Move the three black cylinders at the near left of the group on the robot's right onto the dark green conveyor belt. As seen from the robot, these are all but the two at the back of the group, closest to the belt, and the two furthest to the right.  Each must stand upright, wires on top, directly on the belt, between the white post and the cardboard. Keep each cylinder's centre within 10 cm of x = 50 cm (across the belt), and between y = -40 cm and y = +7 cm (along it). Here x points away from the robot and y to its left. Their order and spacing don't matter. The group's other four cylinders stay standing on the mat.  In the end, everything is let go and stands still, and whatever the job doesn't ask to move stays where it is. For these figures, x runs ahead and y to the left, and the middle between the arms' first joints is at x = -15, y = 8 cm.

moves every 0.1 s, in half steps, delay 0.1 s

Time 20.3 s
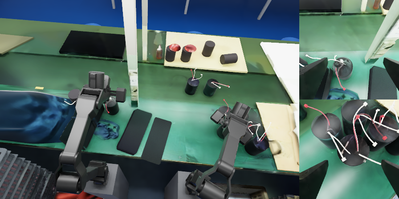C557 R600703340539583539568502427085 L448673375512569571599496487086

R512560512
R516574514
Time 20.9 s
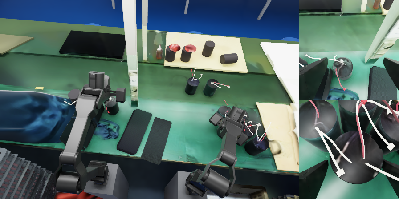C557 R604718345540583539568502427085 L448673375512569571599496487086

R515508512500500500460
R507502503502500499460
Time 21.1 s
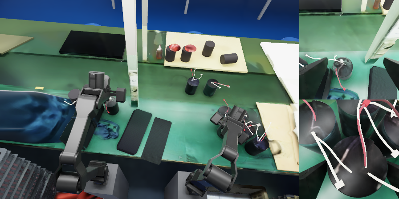C557 R607720347540583539568502427074 L448673375512569571599496487086

R500502500500500500472
R500502500500500500473
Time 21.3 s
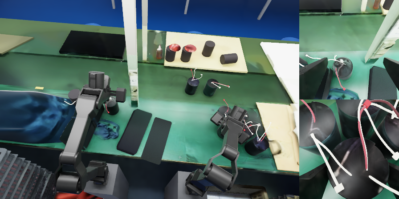C557 R607720347540583540568502427072 L448673375512569571599496487086

R500500500500500500473
R500500500500500500473
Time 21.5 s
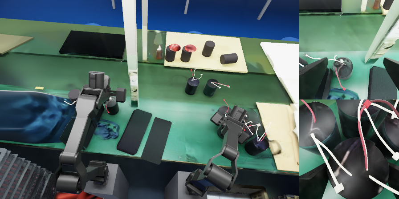C557 R607720347540583539568502427072 L448673375512569571599496487086

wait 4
R492484498500498500490
R482472497501496502490
R448456507501484502490
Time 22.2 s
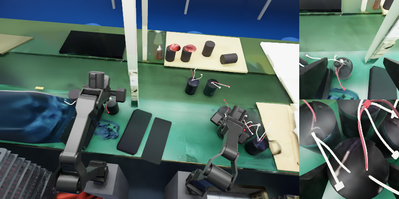C557 R605718346539583539569502428072 L448673375512569571599496487086

R421448513502476499490
R402450539502466499490
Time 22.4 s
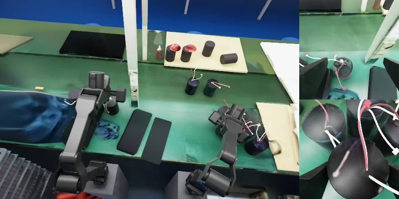C557 R597713348535583543575503434072 L448673375512569571599496487086

R403456560502460499490
R410464579502458499490
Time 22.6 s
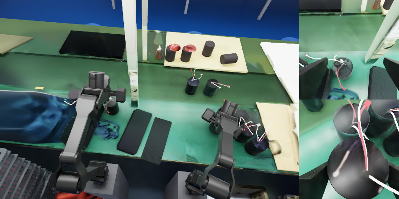C557 R588709353529583547583503444072 L448673375512569571599496487086

R415468590502460499490
R418478600502460499490
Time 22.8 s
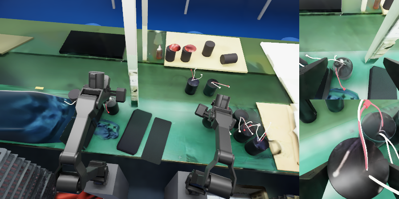C557 R579706362522583551590503457072 L448673375512569571599496487086

R420486603502462499490
R425494607503466498490
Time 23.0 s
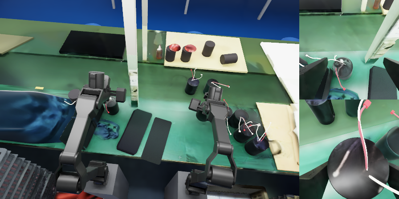C557 R571705372515583554595503469072 L448673375512569571599496487086

R425496610504468500490
R424504613503472501490
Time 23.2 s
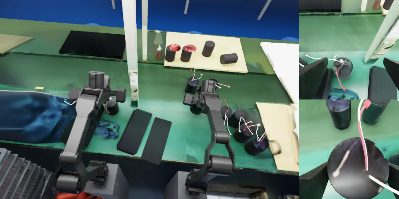C557 R564705383509582556598503480072 L448673375512569571599496487086

R425508615504474500490
R425514615503480498490
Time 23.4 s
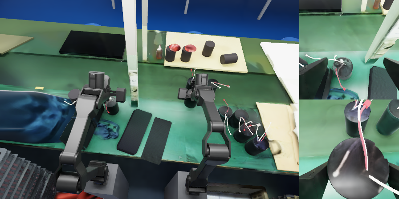C557 R556707395504582557599503489072 L448674375512569571599496487086

R426516616502484499490
R431522616502490499490
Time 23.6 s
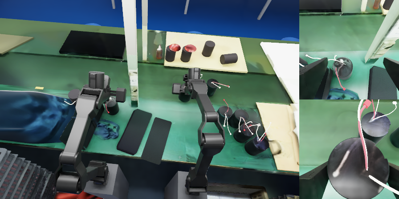C557 R549709407500582558600503496072 L448674375512569571599496487086

R432530615501494502490
R451542596500496500490
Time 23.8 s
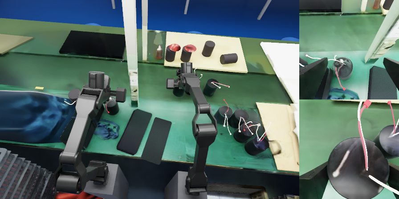C557 R542713418499582557600503498072 L448674375512569571599496487086

R466548578
R485542547
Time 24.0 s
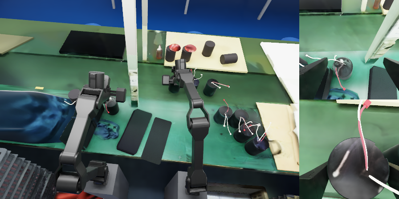C557 R538718426498582557600503499072 L448674375512569571599496487086

R492534526
R500526512
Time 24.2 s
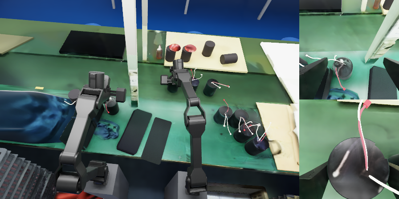C557 R538723428498582557600502500072 L448674375512569571599496487086

R500520507
R499510503
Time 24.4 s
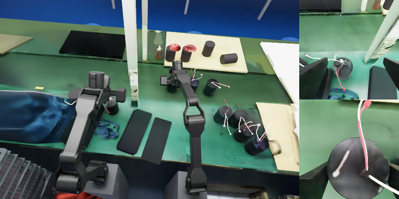C557 R538725429498582557600502500072 L448674375512569571599496487086

hold
R500504500
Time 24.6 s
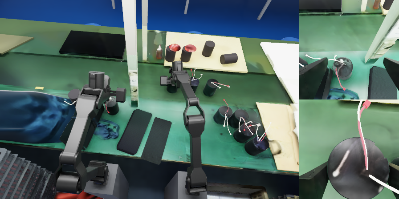C557 R538725429498582558600502499072 L448674375512569571599496487086

hold
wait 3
R500502500500500500514
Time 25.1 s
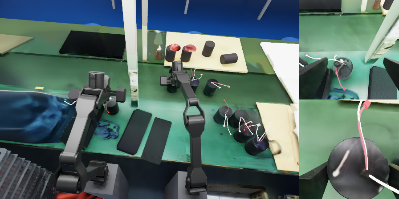C557 R538725429498582558600502499072 L448673375512569571599496487086

R500502500500500500514
R502488485500500500514
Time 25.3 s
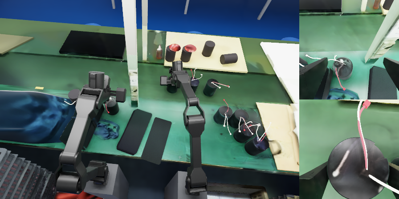C557 R538725430499582558600502499088 L448673375512569571599496487086

R501476467
R501444445
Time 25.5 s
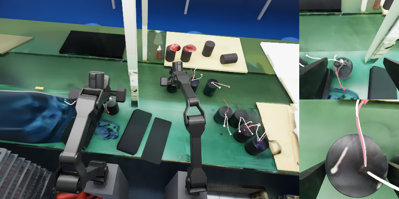C557 R538723426499582557600502499085 L448673375512569571599496487086

R498420433
R500410427
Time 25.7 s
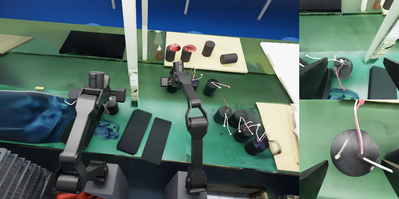C557 R538716420498582557600503500085 L448673375512569571599496487086

R501410429
R501434448
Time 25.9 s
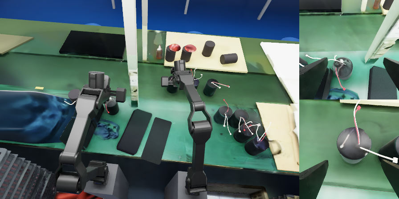C557 R538707413498582558600503500085 L448673375512569571599496487086

R501456464
R501482483
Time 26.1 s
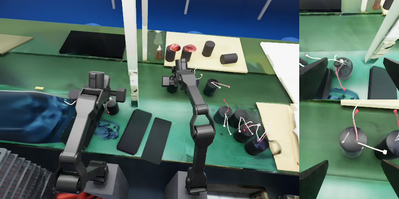C557 R538702409498582558600503500085 L448673375512569571599496487086

R500494493
hold
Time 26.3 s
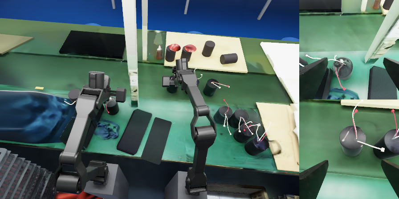C557 R537701409498582558600503500085 L448673375512569571599496487086

hold
hold
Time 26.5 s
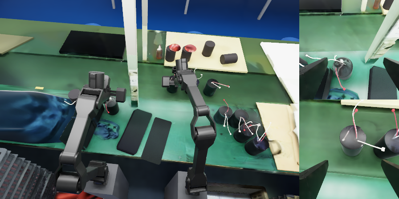C557 R538701409498582558600503500085 L448673375512569571599496487086

R500496500
hold
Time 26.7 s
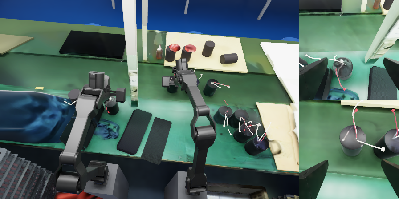C557 R538701409498582558600503500085 L448673375512569571599496487086

hold
hold
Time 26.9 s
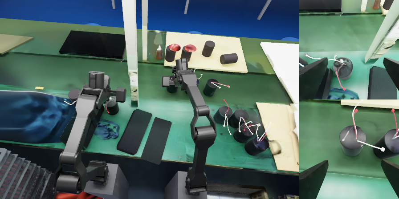C557 R538701409498582558600503500085 L448673375512569571599496487086

hold
hold
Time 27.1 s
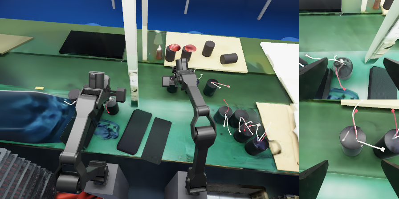C557 R538701409498582558600503500085 L448673375512569571599496487086

hold
hold
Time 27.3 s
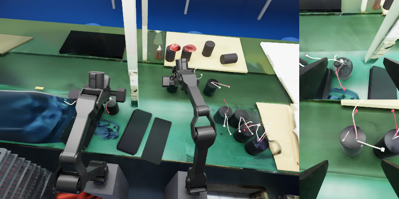C557 R538701409498582558600503500085 L448673375512569571599496487086

hold
hold
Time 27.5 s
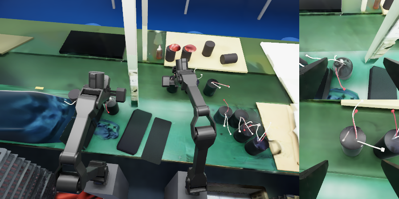C557 R538701409498582558600503500085 L448673375512569571599496487086

done
